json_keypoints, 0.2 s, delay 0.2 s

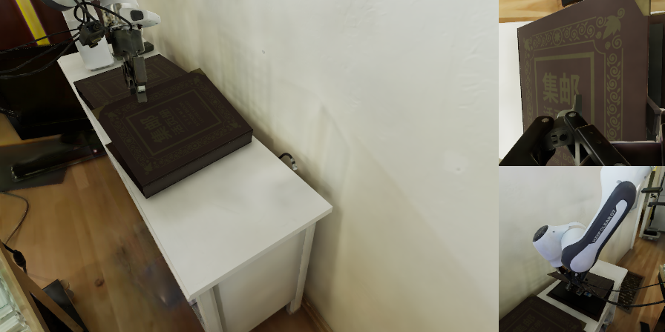R 490 123 129, -29 -44 -85, 12 87 -48, 59. Camera 182 -589 570, 50 52 -69, 70 -72 -3
{"arm": {"points": [524.5, 175.3, 231.0, 485.3, 88.7, 147.7, 494.9, 157.3, 109.5]}}

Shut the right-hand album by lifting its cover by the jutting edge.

{"arm": {"points": [529.5, 197.3, 175.9, 491.2, 109.6, 93.5, 501.2, 176.9, 54.5]}}
